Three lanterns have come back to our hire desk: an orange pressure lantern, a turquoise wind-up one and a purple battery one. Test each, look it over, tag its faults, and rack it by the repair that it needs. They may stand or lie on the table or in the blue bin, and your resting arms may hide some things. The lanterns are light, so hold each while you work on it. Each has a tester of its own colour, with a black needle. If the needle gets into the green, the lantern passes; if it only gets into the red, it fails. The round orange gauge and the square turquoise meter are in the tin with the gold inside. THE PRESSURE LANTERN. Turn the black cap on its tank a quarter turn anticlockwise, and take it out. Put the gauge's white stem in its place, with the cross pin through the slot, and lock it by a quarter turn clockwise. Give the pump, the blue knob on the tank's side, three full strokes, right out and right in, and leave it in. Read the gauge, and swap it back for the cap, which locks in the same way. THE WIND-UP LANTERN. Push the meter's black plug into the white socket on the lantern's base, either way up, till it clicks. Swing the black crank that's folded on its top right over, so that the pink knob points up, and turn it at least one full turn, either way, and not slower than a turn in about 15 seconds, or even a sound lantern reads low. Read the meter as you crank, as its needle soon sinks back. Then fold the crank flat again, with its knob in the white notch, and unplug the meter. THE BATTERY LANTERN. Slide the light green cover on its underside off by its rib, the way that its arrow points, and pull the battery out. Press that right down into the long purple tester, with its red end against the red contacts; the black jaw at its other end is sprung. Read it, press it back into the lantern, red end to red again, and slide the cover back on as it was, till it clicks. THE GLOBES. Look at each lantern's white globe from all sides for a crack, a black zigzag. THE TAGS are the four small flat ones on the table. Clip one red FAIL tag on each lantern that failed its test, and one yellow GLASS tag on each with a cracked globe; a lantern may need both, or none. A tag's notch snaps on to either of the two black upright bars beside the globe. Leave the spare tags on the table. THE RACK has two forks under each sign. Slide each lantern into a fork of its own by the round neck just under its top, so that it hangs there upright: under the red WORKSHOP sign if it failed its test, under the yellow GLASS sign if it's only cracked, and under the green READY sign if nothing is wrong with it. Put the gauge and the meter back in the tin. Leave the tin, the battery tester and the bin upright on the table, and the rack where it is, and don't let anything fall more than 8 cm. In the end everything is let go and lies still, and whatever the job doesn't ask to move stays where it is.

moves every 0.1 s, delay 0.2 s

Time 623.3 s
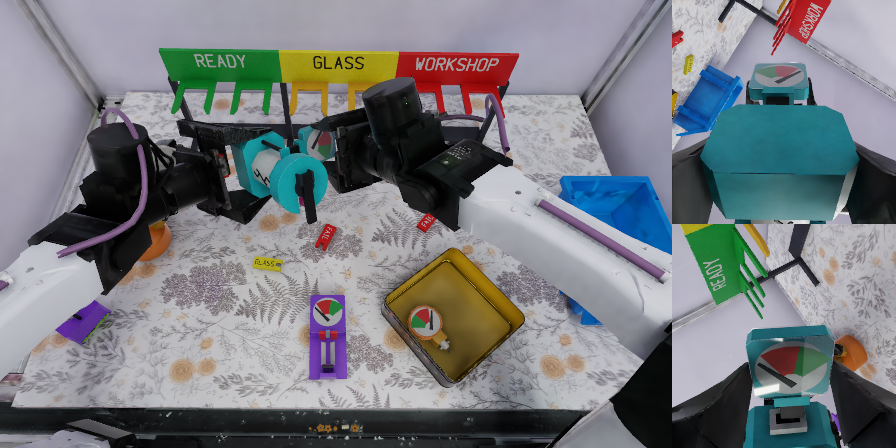C560 R498619356461556573515582445056 L480613344564533570491414550082

R508504504499504497490
R508505504499504497490 L498502501
R507505504499504497490 L498502501
R507505503499503497490 L498502501
R505505503499503498490 L498502501
R504504502 L498502501
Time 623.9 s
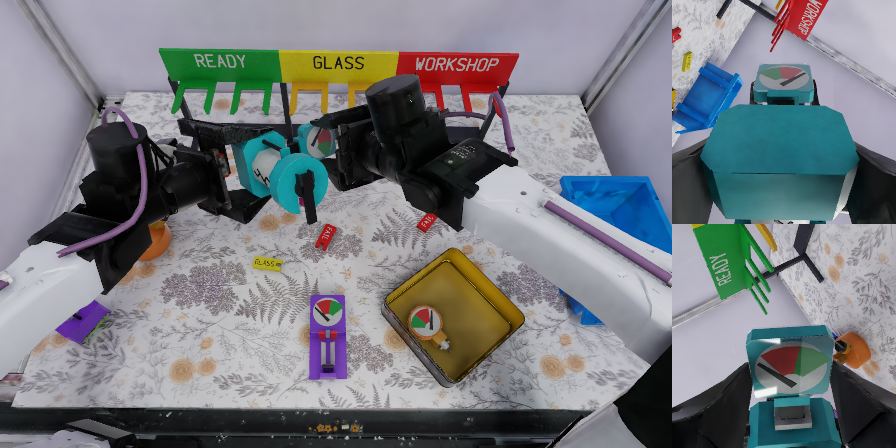C560 R498617356460555573515583446056 L480613344565533569491413549082

R502503501 L498502501
R500502500 L499502501
L499502500
hold
R502500504
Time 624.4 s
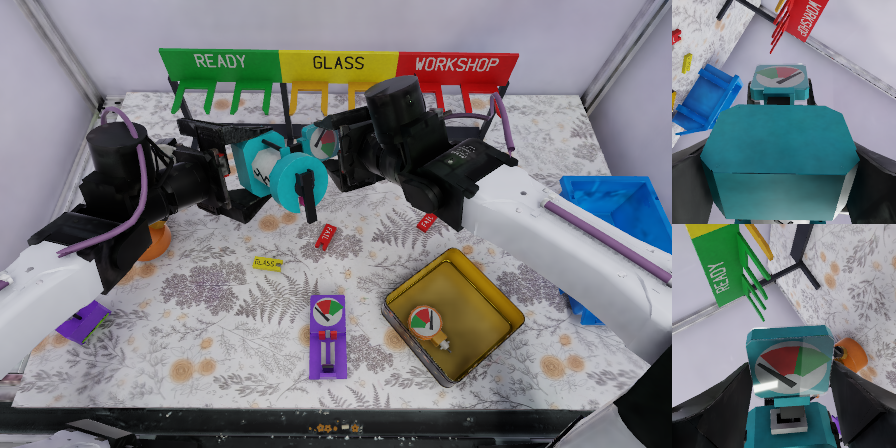C560 R499618356462556574516582445056 L480613344564533570491413549082

R505500506
R506500508
R505500507
R503500506
R501500505
